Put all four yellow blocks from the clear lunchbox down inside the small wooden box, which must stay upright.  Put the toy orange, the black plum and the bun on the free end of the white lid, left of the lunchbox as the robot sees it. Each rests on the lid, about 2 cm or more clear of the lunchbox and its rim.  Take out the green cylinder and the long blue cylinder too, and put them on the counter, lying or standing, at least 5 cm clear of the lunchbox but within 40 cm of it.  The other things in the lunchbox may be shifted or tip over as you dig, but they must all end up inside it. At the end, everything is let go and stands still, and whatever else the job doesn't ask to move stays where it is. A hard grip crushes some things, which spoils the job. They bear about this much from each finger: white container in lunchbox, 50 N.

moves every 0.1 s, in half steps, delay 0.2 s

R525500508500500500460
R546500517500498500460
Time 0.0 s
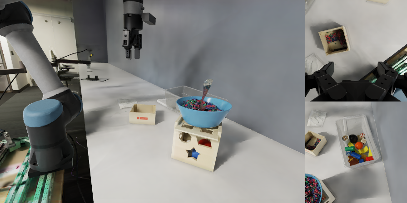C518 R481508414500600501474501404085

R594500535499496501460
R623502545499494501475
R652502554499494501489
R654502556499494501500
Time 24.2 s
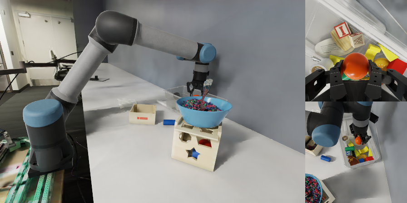C518 R569563465497600500594502466046

R499490501
R500494500
hold
hold
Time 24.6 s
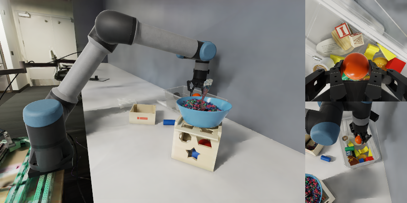C518 R569561465498600500594502466046

hold
R500476503
R499454504
R483420525
R469402544
R440418583497500503490
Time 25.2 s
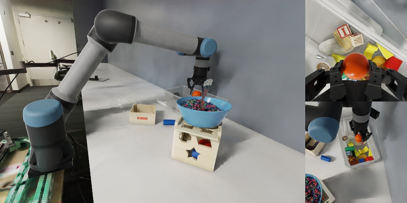C518 R569556466498600500594502466046

R423450605
R406484625496500504490
R404496626496500504490
R403502628495500506490
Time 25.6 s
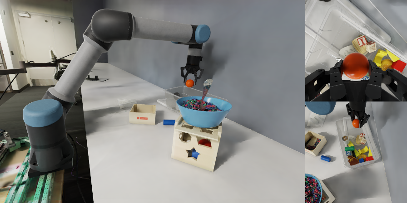C518 R558543480497600499594503466046

R406506628495500506490
R410526620496500504490
R412544614496500504490
R428592581
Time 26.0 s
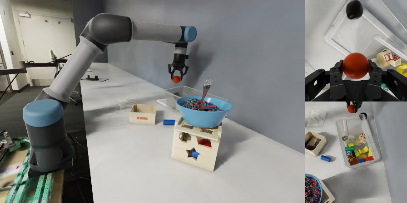C518 R543542501494600497594504466046

R447628554
R470646516
R482638505
R491610495
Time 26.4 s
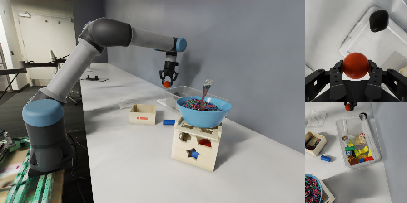C518 R529557517493600495594505466046

R493586496
R493558496
R494548498
R497532497
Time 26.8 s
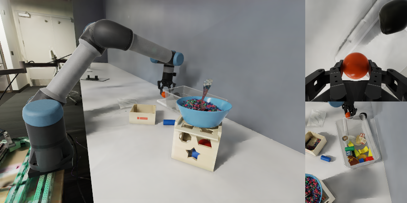C518 R527574517493600495594505466046

R499520499
R497512500
R497512500
R499512499
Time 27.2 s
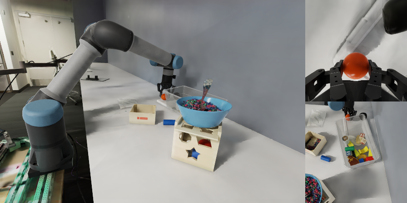C518 R527578517493600495594505466046

R499512499
R499508499
R500504500
R500504500
hold
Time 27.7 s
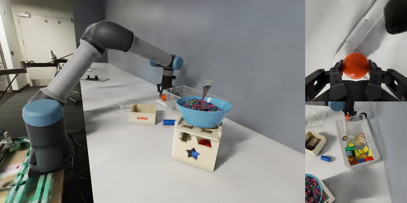C518 R527579517492600495594505465046

hold
hold
hold
R500498500499500501518
R500498500499500501518
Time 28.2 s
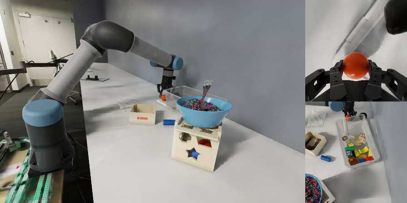C518 R527580517492600495594505465046

R500498500500500500518
R500500500500500500512
R501478501
R503456503
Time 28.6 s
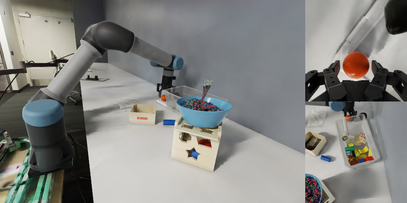C518 R527580517492600494594506465063

R506414505
R510386506
R512362508
R512360505
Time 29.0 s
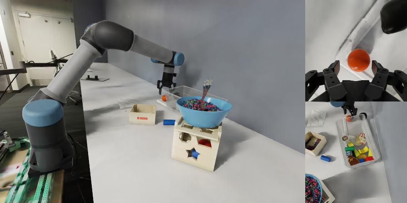C518 R527571517491599494594506465063

R521390479501508496485
R531420456501516496485
R549462415500530494486
R560478393500538494500
